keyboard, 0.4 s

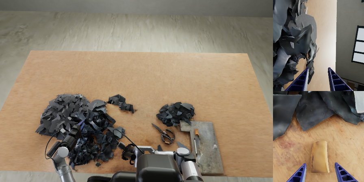R -99 1294 200, -45 85 28, 54 0 84, 47. L -405 1148 371, 20 41 89, 9 -91 40, 33. Camera 1333, 0 87 49, 100 0 0

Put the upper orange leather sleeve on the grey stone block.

R> a9 f17 w6
